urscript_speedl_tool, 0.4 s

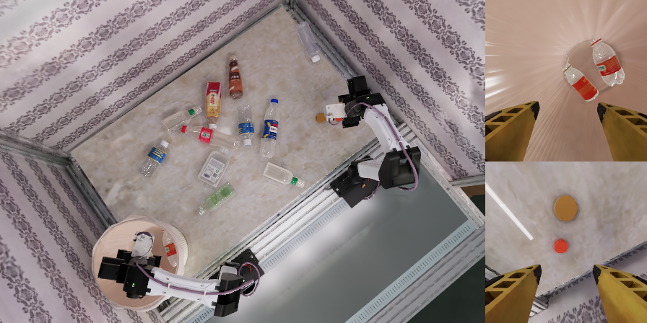R 398 1286 399, -4 98 18, -16 -18 97, 69. L -340 1148 -139, -27 95 12, 94 29 -18, 78. Camera 1368, 0 99 16, 100 0 0

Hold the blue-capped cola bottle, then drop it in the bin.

speedl(in_tool([0.028, -0.009, -0.032, 0.08, 0.08, 0.15]), a=5) # right
rq_move(64) # right
speedl(in_tool([0.040, -0.025, -0.109, 0.20, 0.12, -0.06]), a=5) # left
rq_move(41) # left
